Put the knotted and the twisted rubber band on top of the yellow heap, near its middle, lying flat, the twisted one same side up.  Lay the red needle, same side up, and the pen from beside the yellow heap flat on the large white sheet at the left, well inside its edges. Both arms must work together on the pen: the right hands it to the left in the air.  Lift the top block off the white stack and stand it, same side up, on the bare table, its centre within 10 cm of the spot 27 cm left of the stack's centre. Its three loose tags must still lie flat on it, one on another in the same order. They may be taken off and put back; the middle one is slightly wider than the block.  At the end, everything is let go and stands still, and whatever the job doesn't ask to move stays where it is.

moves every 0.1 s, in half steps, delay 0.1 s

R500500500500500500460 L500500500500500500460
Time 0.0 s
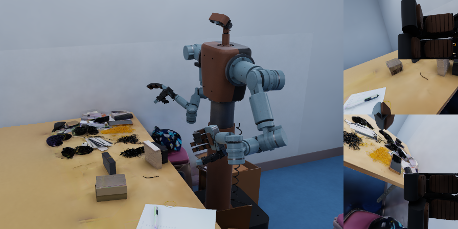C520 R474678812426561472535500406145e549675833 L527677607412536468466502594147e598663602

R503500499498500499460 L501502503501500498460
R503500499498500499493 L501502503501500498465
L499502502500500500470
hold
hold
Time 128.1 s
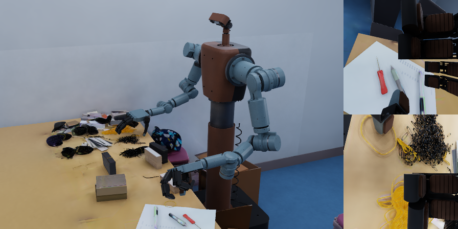C520 R446718760497600494599504513141e537677842 L508697555513590458431478431046e601677634

hold
hold
hold
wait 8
R483472507501506485489
R466444513504510472489
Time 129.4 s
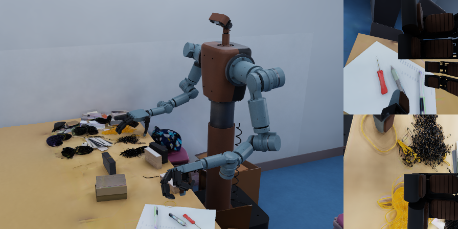C520 R446718760504600496599497512138e537677841 L508697555513590458431478431046e601677634

R468464512501508479480
R471484509500506489484
R473498511502504490500
R473498509501502492500
R476498508501504492500
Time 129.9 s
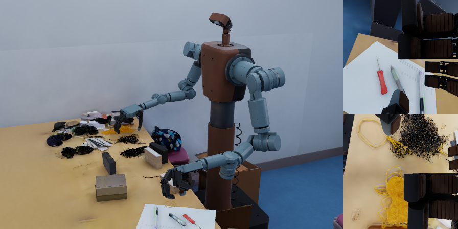C520 R438712763516599497598484507112e532677837 L508697555513590458431478431046e601677634

R480498508501504492500
R483498507500502494500
R488498504
R488500504501502496487
R489504507499502496487
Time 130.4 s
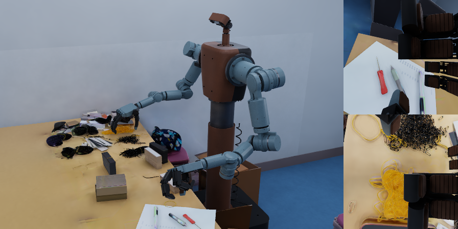C520 R434712764522598497598479505108e528676836 L508697555513590458431478431046e601677634

R487504506499502497500
R490504505501502496500
R490502503
R490502503501500498500
R492504504501500496500
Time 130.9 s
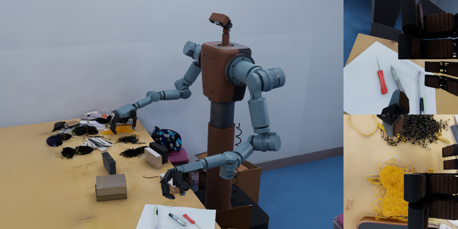C520 R431713766525597497597475503098e525675836 L508697555513590458431478431046e601677634

R492502504
R494502504499502497500
R494502504
R495500502
R496500501501500498500
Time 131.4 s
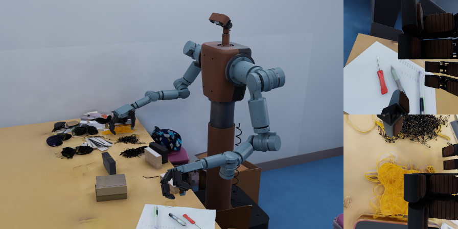C520 R430714767527596496596473502098e523675836 L508697555513590458431478431046e601677634

R495502502
R495500502
R495502502501502498500
R495502502
hold
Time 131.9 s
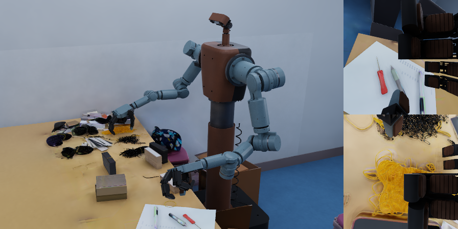C520 R429714767528596497596472502098e521674836 L508697555513590458431478431046e601677634

R497500501
R495502502501500498500
R495502502
R495500502499500497500
hold
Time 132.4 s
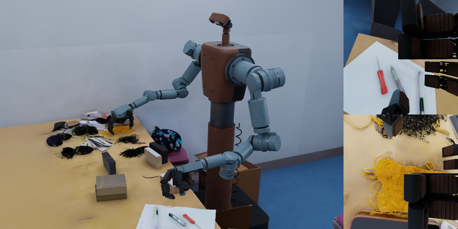C520 R427714768530595496595470501098e520674835 L508697555513590458431478431046e601677634

hold
hold
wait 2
R500502500
R502504501
R503504503
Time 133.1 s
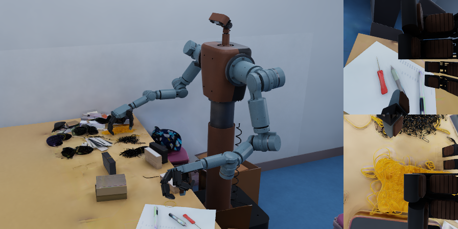C520 R427715768530595496595470501098e520674836 L508697555513590458431478431046e601677634

R501502503
R501504503
R501504503
R501504503
R501504503
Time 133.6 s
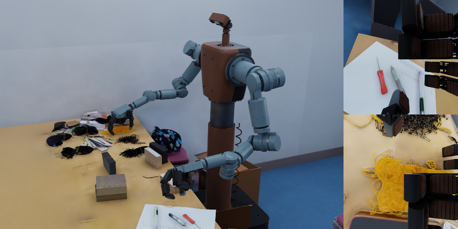C520 R427715768530595496595470501098e520674837 L508697555513590458431478431046e601677634

R501504504
R503504503
R503504503
hold
R499504502
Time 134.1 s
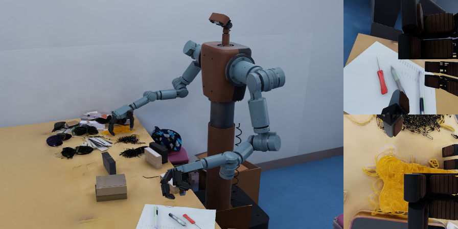C520 R428716769530595496595470501098e520674837 L508697555513590458431478431046e601677634

R500506500
R500506500
R500500500
R500500500
hold
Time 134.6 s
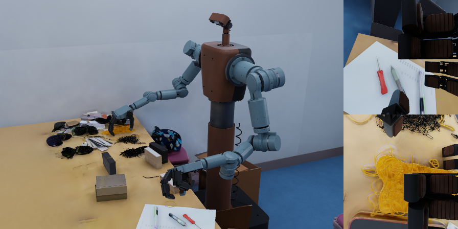C520 R428717769530595496595470501098e521674838 L508697555513590458431478431046e601677634

hold
R513500500
R523500500
R528502499
R530504500
R530502500
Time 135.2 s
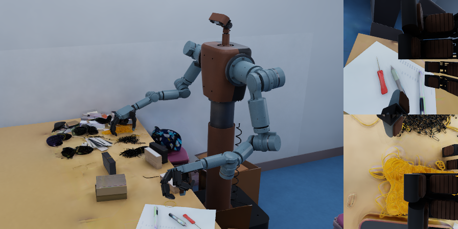C520 R433717770530595496595470501101e525675838 L508697555513590458431478431046e601677634

R528504499
R523502500
R515502499
R515502501
R516500502
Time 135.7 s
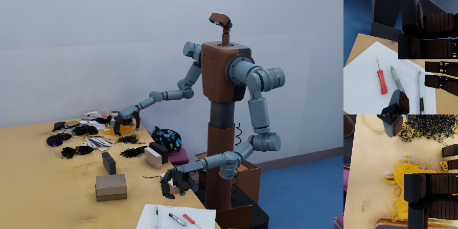C520 R438717770529595496596471501101e531676838 L508697555513590458431478431046e601677634

R517502500
R515502501
R515500501
R515502501
R511502500
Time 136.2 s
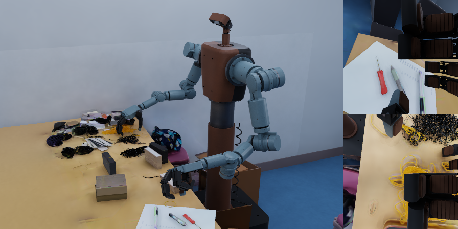C520 R442717770529595496596471501102e534677839 L508697555513590458431478431046e601677634

R511500500
R511500500
R508502501
R506502500
R506500500
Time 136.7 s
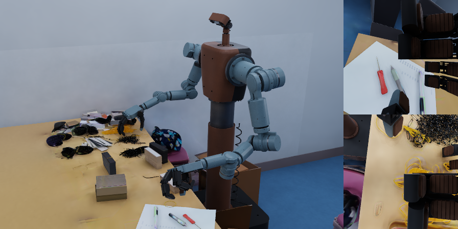C520 R444717770529595496596471501103e536677839 L508697555513590458431478431046e601677634

R506500500
R506502500
R506502500
R506500500
R506500500
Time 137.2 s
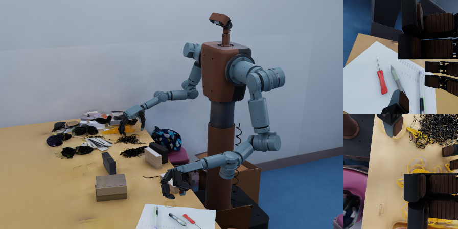C520 R445717770530595496596471501103e538677839 L508697555513590458431478431046e601677634

R506502500
R504502499
R504500501
R504500499
R506502500
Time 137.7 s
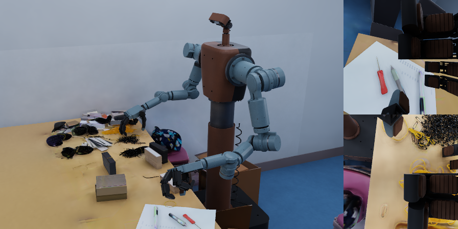C520 R447717770530595496596470501103e539677839 L508697555513590458431478431046e601677634

R506500500
hold
hold
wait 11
R508500503
R513500505
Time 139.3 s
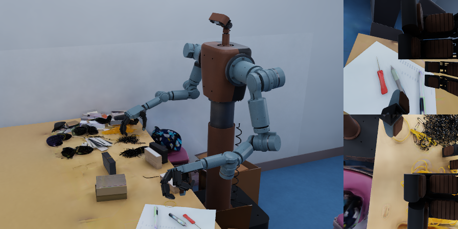C520 R448717771530595496596470501103e540677839 L508697555513590458431478431046e601677634

R513500505
R511500506
R511500506
R511500504
R509500503
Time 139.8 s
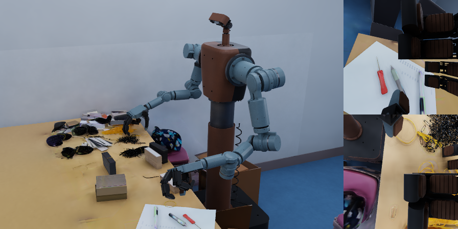C520 R452717772530595496595470501101e543677840 L508697555513590458431478431046e601677634

R508500503
R508500503
R508500503
R505500504
R505500504
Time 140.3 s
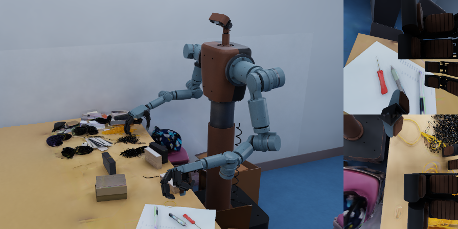C520 R453717772530595496595470501101e545676841 L508697555513590458431478431046e601677634

R504500501
R504500501
R504500501
R504500501
R506500502
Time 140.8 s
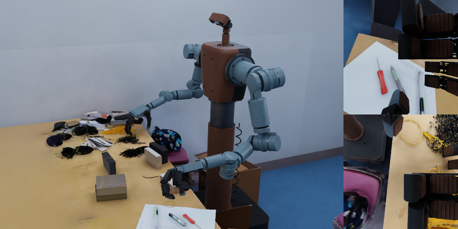C520 R455717773530595496595470501101e547676842 L508697555513590458431478431046e601677634

R506500502
R503500503
R503500503
R504500501
R504500501
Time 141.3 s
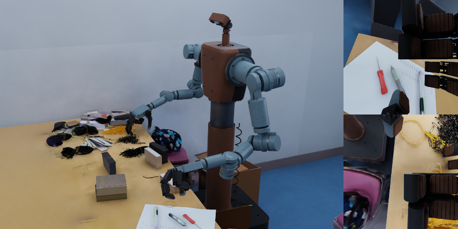C520 R456717773530595496595470501102e548676842 L508697555513590458431478431046e601677634

hold
hold
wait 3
R490496498501500503484
R479492494501500503484
R475490493499500502500
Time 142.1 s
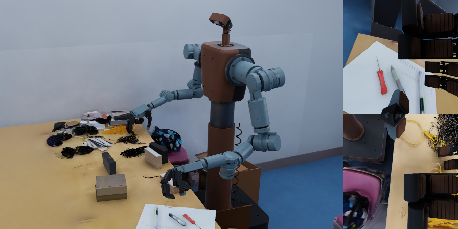C520 R454717773529596496596471501080e547676842 L508697555513590458431478431046e601677634

R474490495499500504500
R474490495
R474490495501500503500
R474490495
R477494494501500504479
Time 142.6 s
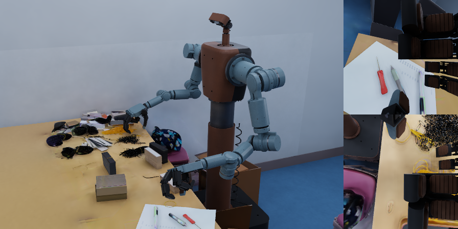C520 R448714772527596496596473501082e541677840 L508697555513590458431478431046e601677634

R474498495500500506479
R472502494500500506500
R472502494
R472500494501500504500
R472500496500500506500
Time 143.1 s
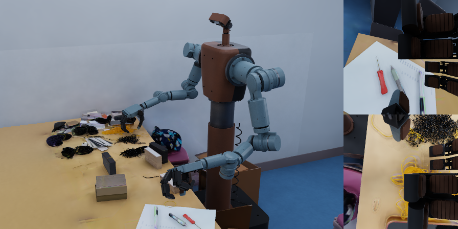C520 R441715770523597497597477501058e536677839 L508697555513590458431478431046e601677634

R476500496500500506500
R480500497
R482502496501500503483
R482504496501500503483
R482504496
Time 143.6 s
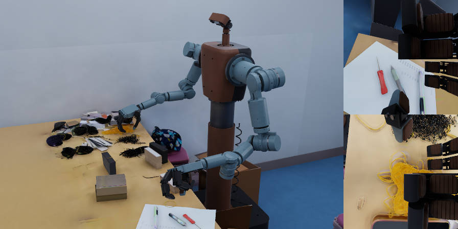C520 R435716769519598497598481501039e532676838 L508697555513590458431478431046e601677634

R484502496499500502500
R486502497
R488504498499500502500
R490502498
R490502498501500503500
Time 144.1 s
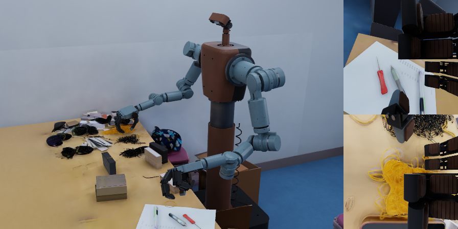C520 R432717769518598497598482501039e528676838 L508697555513590458431478431046e601677634

R490502498
R492500499
R494500500
R494502498
R494502498499500502500
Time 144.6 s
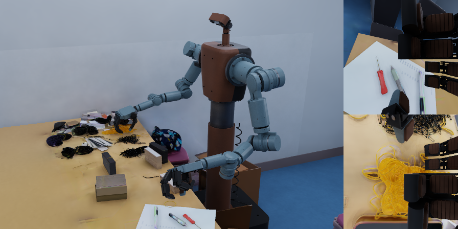C520 R430717768517598498599483501040e527676838 L508697555513590458431478431046e601677634

R494500498
R494500498
R494500500
R494500500
R496500499
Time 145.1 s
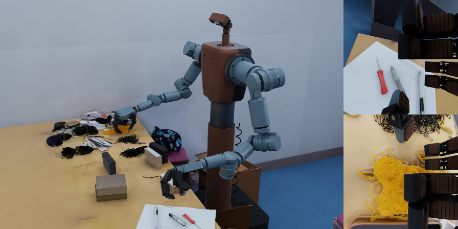C520 R429718768516599498599484501040e525675837 L508697555513590458431478431046e601677634

R496500499499500502500
R494500498
R494502498
R496500499
R496500499
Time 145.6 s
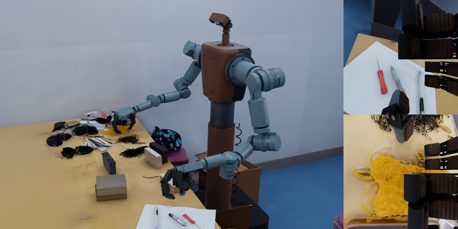C520 R428718768516599497599484501040e524675837 L508697555513590458431478431046e601677634

R496500499501500503500
hold
hold
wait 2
R497500501
R496500501
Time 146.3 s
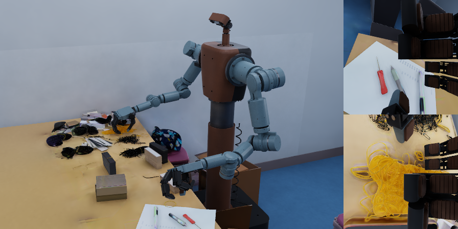C520 R427718768515599497599485501040e524675837 L508697555513590458431478431046e601677634

R496502501
R494502498
R494502500
R496500501
R496500501
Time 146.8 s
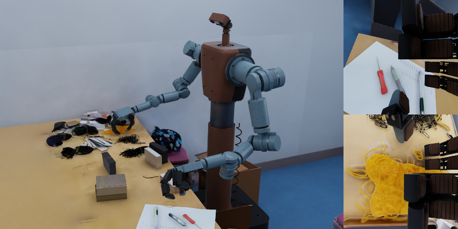C520 R426718767515599498599485501040e523675837 L508697555513590458431478431046e601677634

R496502499
R496502499
R494500500
R496502501
R498504499
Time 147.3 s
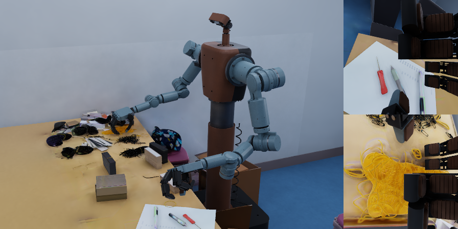C520 R425719767515599498599485501040e522675837 L508697555513590458431478431046e601677634

R500504500
R500504500
R500504500
R500500500
R500500500
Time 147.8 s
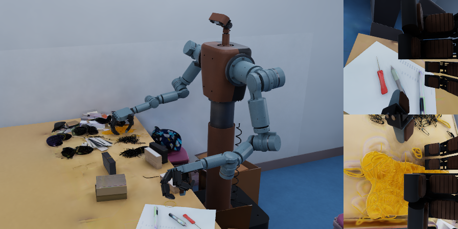C520 R425719767514599498599486501039e522675837 L508697555513590458431478431046e601677634

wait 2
R512500502
R524500504
R528502506
R528500506
R528500506
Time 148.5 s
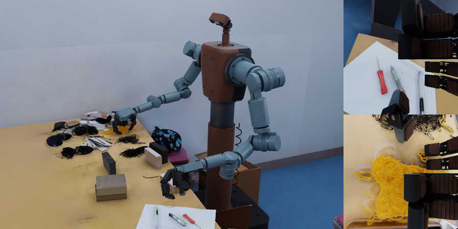C520 R430719768514599497599486501042e527676838 L508697555513590458431478431046e601677634

R528504506
R526502505
R526502505
R524500504
R519500505
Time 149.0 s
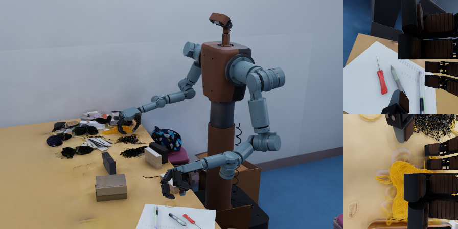C520 R437719769514599497599486501042e533677839 L508697555513590458431478431046e601677634

R518502504
R514502503
R511500504
R511500504
R512502502
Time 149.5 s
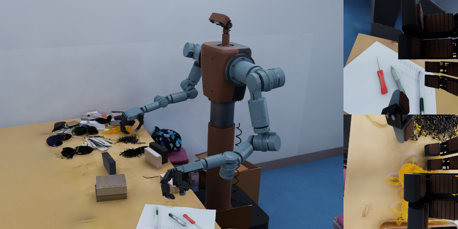C520 R440719770514599497599486501042e537677840 L508697555513590458431478431046e601677634

R512502502
R510500502
R508500503
R508502503
R508502503
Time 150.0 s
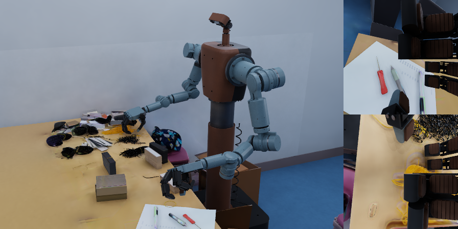C520 R443720771514599497599486501043e540677841 L508697555513590458431478431046e601677634

R508500503
R506500500
R506500500
R506500502
R504500501
